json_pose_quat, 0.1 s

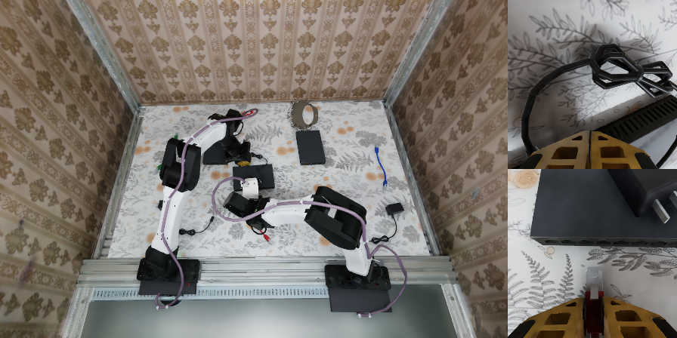R 252 54 29, 64 16 -75, 17 -98 -7, 11. L 418 68 23, -11 -44 -89, 4 -90 44, 0. Camera -161 -9 975, 50 5 -86, 4 -100 -3
{"right": {"position": [0.252, 0.054, 0.029], "rotation": [0.062, -0.933, -0.070, -0.348], "gripper": 0.011}, "left": {"position": [0.418, 0.068, 0.023], "rotation": [0.228, 0.972, 0.009, -0.059], "gripper": 0.000}}

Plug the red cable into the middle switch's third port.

{"right": {"position": [0.247, 0.055, 0.025], "rotation": [0.020, -0.933, -0.057, -0.355], "gripper": 0.000}}
